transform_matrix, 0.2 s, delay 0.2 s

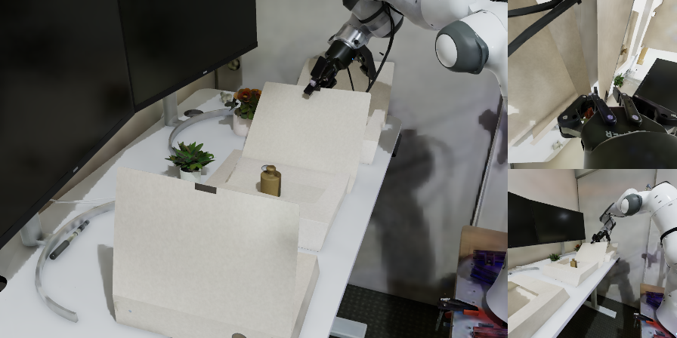R 595 -320 160, 39 65 -66, 9 68 73, 41. Camera 242 1088 745, 30 -81 -50, -94 -35 1
matrix: -0.918 0.086 0.388 0.595 0.338 0.683 0.648 -0.320 -0.209 0.725 -0.656 0.160; gripper: 0.041

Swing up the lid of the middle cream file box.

matrix: -0.921 0.084 0.381 0.595 0.331 0.685 0.648 -0.320 -0.206 0.723 -0.659 0.162; gripper: 0.040
